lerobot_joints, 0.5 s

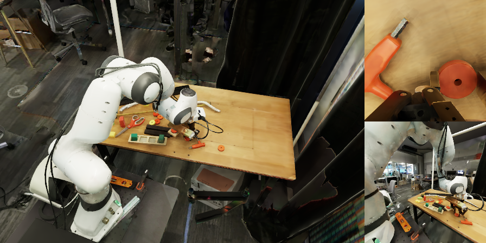R joints -17 39 -1 -121 2 161 -7, 532 -184 16, 0 -1 -100, 23 97 -1, 35. Camera -278 -480 1138, 61 25 -75, 38 -93 0
{"j1.pos": -17.5, "j2.pos": 38.8, "j3.pos": -1.2, "j4.pos": -121.1, "j5.pos": 2.1, "j6.pos": 160.5, "j7.pos": -7.5, "grip.pos": 44}

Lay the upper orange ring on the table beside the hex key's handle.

{"j1.pos": -17.4, "j2.pos": 38.4, "j3.pos": -1.3, "j4.pos": -121.5, "j5.pos": 2.4, "j6.pos": 160.5, "j7.pos": -7.3, "grip.pos": 69}
